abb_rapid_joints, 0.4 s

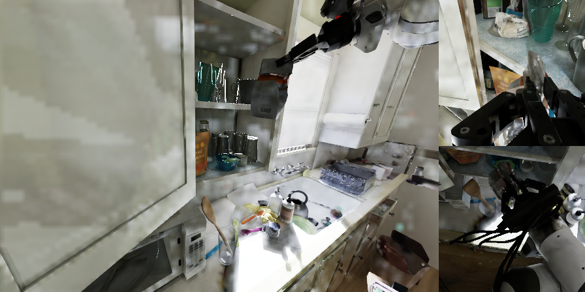R joints -18 -36 5 -107 43 124 136, 497 19 788, 84 34 -43, 39 -92 4, 18. Camera 299 496 648, 65 -71 -27, -73 -69 5
MoveAbsJ [-18.0,-36.3,4.6,-106.9,42.6,124.1,136.1], vmax, fine, tool0;
g_MoveTo 18.0;

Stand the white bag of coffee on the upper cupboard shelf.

MoveAbsJ [-21.4,-19.2,8.8,-80.0,34.5,116.7,148.8], vmax, fine, tool0;
g_MoveTo 0.0;
